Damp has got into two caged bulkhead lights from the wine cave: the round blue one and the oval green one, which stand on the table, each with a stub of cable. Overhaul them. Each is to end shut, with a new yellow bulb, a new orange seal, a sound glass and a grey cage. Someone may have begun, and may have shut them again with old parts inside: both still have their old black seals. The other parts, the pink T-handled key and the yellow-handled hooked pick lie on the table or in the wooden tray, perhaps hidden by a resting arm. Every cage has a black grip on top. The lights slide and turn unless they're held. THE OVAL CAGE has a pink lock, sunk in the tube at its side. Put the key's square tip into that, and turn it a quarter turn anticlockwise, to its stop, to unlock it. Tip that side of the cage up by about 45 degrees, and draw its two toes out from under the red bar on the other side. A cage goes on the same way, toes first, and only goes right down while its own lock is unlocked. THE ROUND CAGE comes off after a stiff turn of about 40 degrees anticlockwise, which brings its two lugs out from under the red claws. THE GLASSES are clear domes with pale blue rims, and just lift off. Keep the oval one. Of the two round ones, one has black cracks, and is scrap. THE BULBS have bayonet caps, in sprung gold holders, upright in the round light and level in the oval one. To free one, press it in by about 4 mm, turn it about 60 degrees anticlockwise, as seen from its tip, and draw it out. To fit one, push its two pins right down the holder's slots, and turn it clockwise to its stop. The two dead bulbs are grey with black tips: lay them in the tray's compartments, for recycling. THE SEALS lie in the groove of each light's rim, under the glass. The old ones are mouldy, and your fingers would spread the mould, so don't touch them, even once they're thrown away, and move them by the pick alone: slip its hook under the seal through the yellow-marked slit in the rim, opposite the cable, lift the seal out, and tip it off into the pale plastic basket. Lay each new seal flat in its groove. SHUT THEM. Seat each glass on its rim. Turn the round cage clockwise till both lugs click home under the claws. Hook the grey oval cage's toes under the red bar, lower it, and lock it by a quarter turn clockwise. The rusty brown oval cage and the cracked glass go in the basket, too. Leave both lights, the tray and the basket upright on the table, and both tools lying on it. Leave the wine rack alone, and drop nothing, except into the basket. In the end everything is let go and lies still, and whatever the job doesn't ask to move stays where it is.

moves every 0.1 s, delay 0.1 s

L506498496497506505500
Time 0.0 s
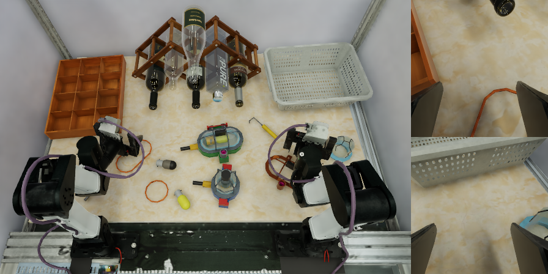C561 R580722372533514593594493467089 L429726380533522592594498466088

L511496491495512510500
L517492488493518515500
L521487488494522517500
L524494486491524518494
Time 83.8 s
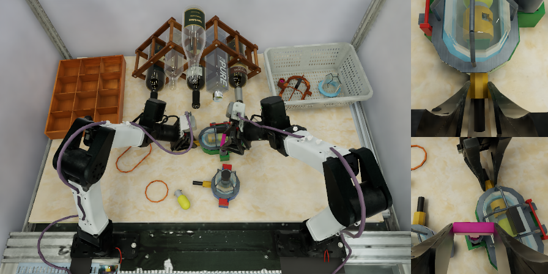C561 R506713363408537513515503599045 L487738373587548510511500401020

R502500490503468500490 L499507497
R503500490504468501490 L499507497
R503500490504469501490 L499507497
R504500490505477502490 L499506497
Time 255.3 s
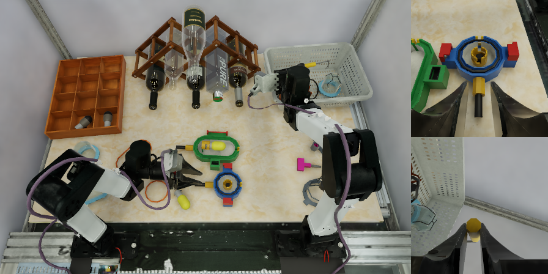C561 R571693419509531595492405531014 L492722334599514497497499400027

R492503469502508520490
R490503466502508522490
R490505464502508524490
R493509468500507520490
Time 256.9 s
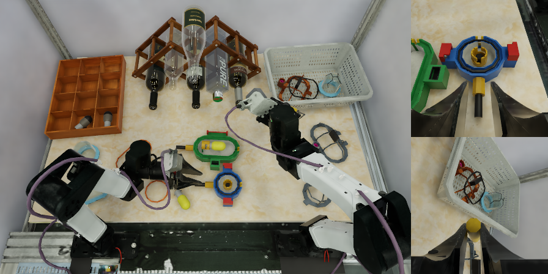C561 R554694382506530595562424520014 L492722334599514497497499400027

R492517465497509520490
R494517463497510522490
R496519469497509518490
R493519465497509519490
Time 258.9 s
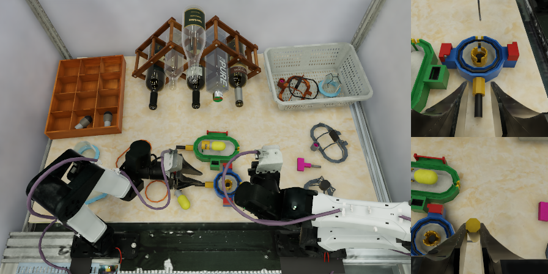C561 R533706337497536593600498503014 L492722334599514497497499400027

R509509501503507500490
R509510502503506498490
R508513502503505496490
R508515502503504496490
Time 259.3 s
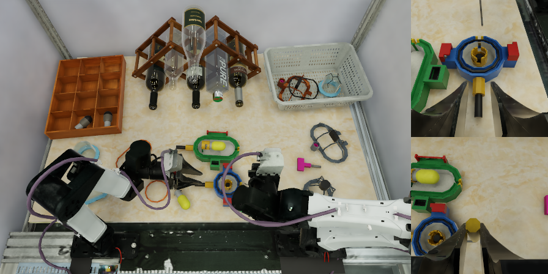C561 R533707336499536593600503500014 L492722334599514497497499400027

R507514502503503496490
R507512502503503497490
R507508502503503497490
R507506502503503496490
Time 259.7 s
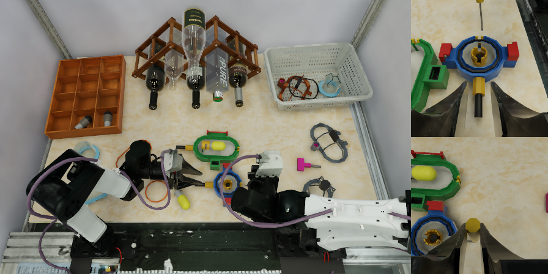C561 R533710336499536593600503500014 L492722334599514497497499400027

R508505502503503495490
R508505502502503495490
R509505502502503495490
R509505502502503495490
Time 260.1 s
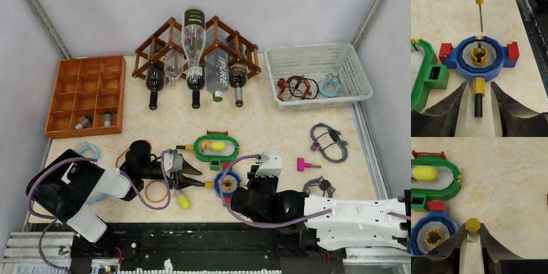C561 R532710336499536593600503500014 L492722334599514497497499400027

R508504501502503496490
R507503501502503497490
R505501501
R504501500
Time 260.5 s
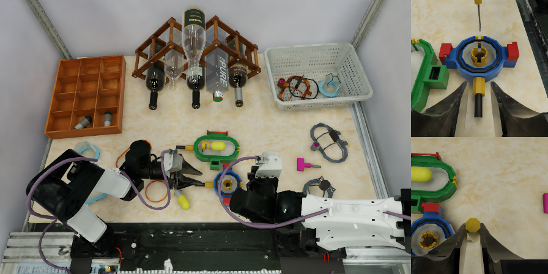C561 R534711337502534594600500497014 L492722334599514497497499400027

R503501499
R502501499
hold
hold
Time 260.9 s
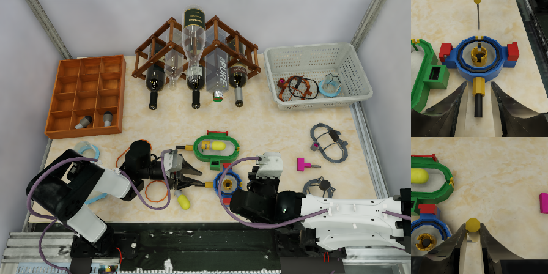C561 R535711337504534594600499496014 L492722334599514497497499400027

hold
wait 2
R497502500
R495505501
R495505501
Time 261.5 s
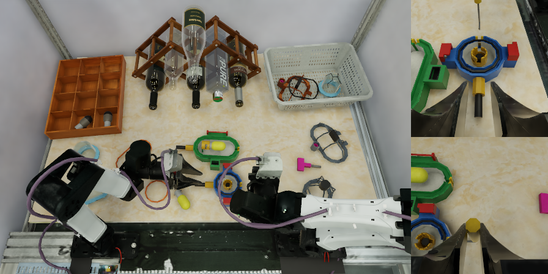C561 R535712337504534594600498496014 L492722334599514497497499400027

R493505502499500500490
R492505502
R492503502
R491503502499500503490
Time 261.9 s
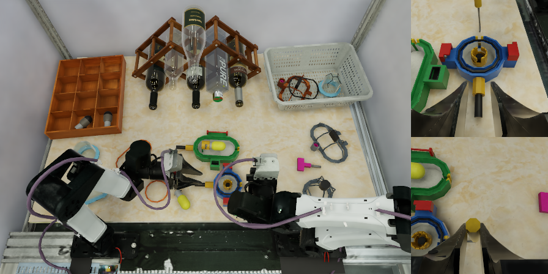C561 R534714337505535594600495496014 L492722334599514497497499400027

R490504503499500503490
R491503502499500503490
R492502502499500504490
R493500501499500504490
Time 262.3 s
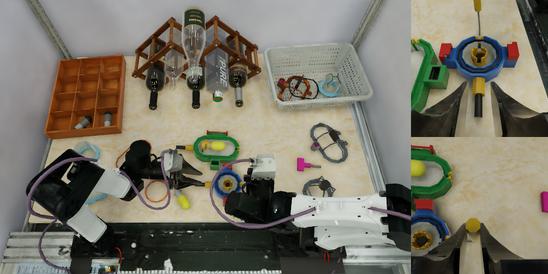C561 R533715337506535594600494496014 L492722334599514497497499400027

R494499502499500505490
R494499501499500504490
R494499501499500504490
R494499501499499503490
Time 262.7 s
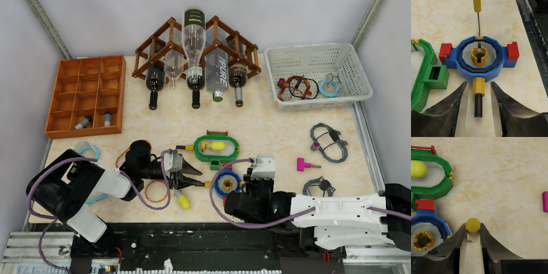C561 R533715337505535594600495496014 L492722334599514497497499400027

R495500500499499503490
R496500500
R498500500
hold
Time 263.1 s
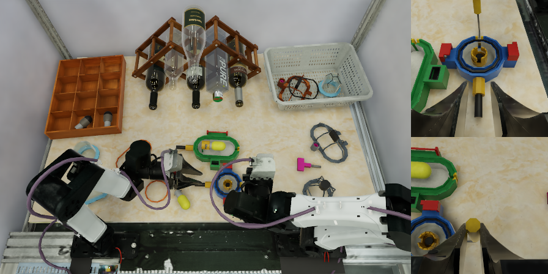C561 R531715337504535594600498497014 L492722334599514497497499400027

hold
hold
hold
hold
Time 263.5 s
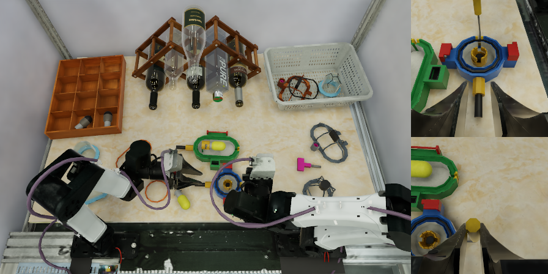C561 R531715337503536593600498497014 L492722334599514497497499400027

R499499500
R497499501
R495498501
R493498502
R493498502
R494497501
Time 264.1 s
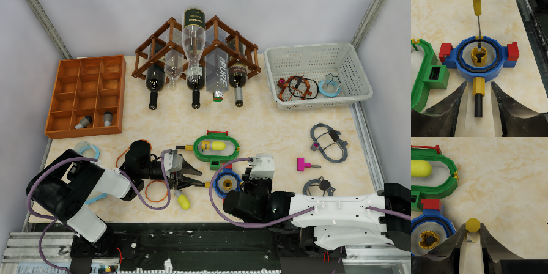C561 R531716337504536593600497497014 L492722334599514497497499400027

R495497501
R496497501
R496497501
R496497501
R497497501
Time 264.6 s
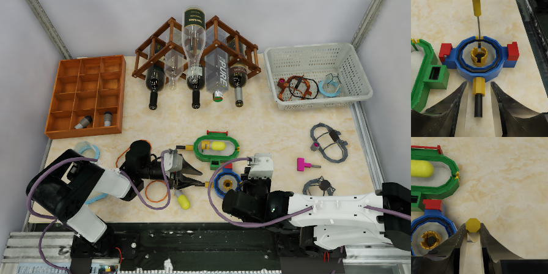C561 R530715337504536593600497497014 L492722334599514497497499400027

R498499500
hold
hold
hold
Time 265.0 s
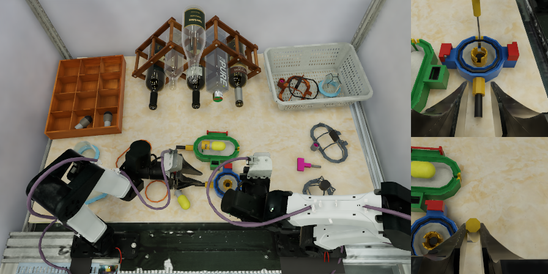C561 R530715337504536593600497497014 L492722334599514497497499400027

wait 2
R497499500
R494499501
R492499501
R491500501
R493500500
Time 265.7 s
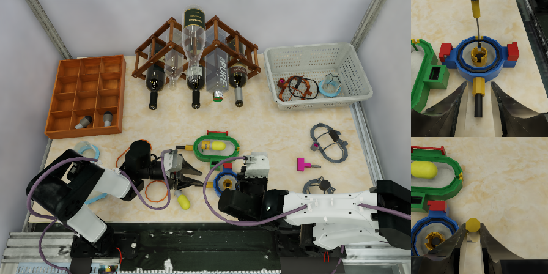C561 R528715338504536593600496497014 L492722334599514497497499400027

R493499500
R492499500
R494499500
R495499499
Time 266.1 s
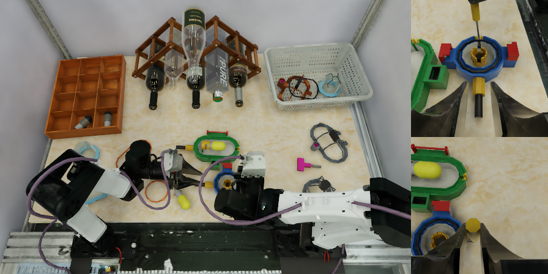C561 R526715338504536593600496497014 L492722334599514497497499400027

R498499499
hold
hold
hold
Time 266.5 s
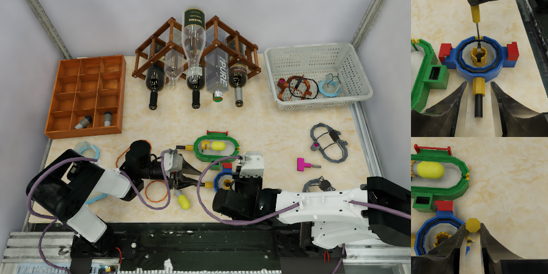C561 R525715338504537593600497497014 L492722334599514497497499400027

R502496500501500503490
R504493500501499505490
R507489500501499509490
R510486499501499511490
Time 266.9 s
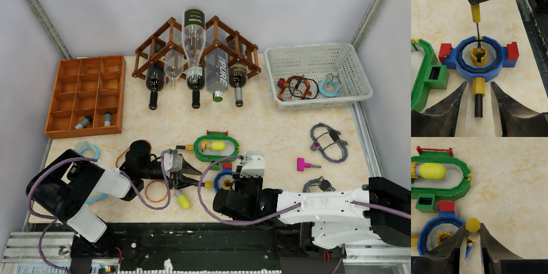C561 R524714338502536593600501497014 L492722334599514497497499400027

R508487499500499507490
R503488498
R497487498498498496490
R491480499498498495490
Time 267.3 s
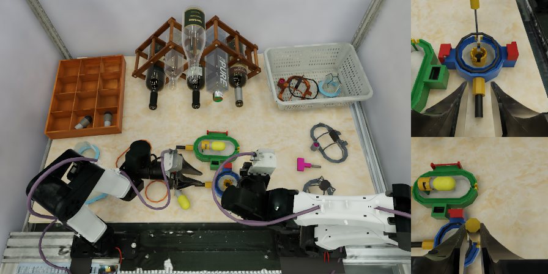C561 R525707338499533594599513497014 L492722334599514497497499400027

R487474499498499496490
R486473499498499496490
R491470498498499496490
R497468498498500496490
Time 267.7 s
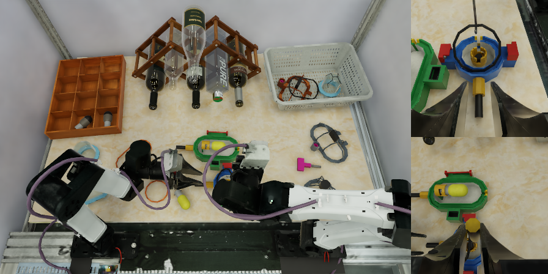C561 R519697339498534594599513498014 L492722334599514497497499400027

R501465498498500495490
R503465498499500494490
R503466498499500494490
R504468498499500493490
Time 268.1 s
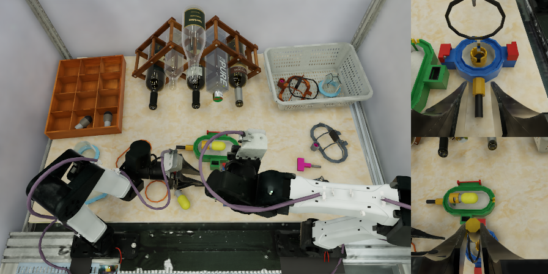C561 R516684339497534594599515498014 L492722334599514497497499400027

R506479499499500493490
R508492499499500493490
R510503499499500493490
R508505499500500494490
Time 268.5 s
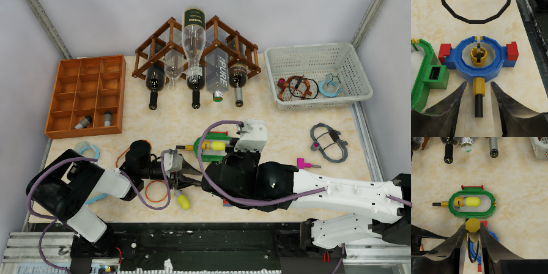C561 R515676338497535594599513498014 L492722334599514497497499400027

R506504499500500496490
R505503500500500496490
R505503500500500497490
R504503500
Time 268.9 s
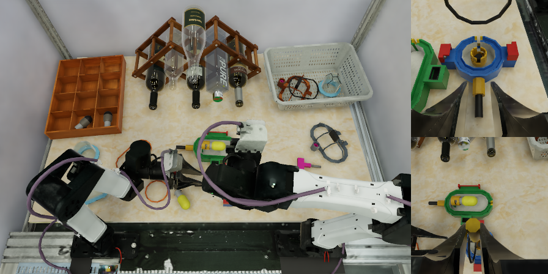C561 R516677338498536593599511498014 L492722334599514497497499400027

R503502500
R503502500
R503502500
R502501500
hold
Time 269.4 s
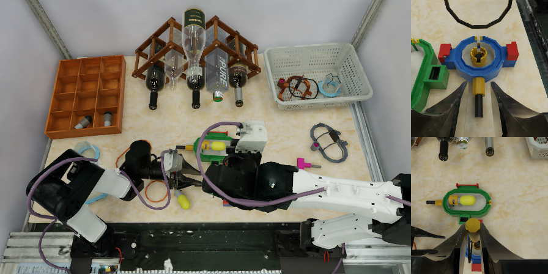C561 R517678338498536593600509498014 L492722334599514497497499400027

hold
hold
hold
hold
hold
